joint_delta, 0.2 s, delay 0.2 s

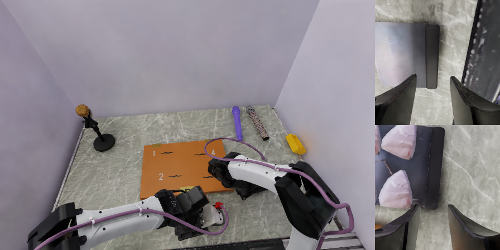R joints 37 106 66 -71 43 116, 262 -227 53, 20 -70 -68, -95 -30 4, 35. L joints -63 91 57 -37 8 18, 127 23 57, 1 -35 -94, -99 -11 3, 43. Camera -52 11 808, 67 0 -75, -3 -100 -3

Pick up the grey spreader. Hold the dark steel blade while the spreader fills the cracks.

R500500500497502500499 L498504499498507509499
